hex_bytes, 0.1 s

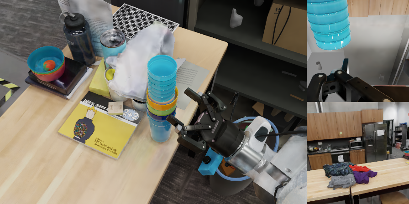R 53 575 407, -80 -35 48, -49 -7 -87, 87. Camera 910, 0 82 58, 100 0 0

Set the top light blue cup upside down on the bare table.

7F77E67E380D8007E901A
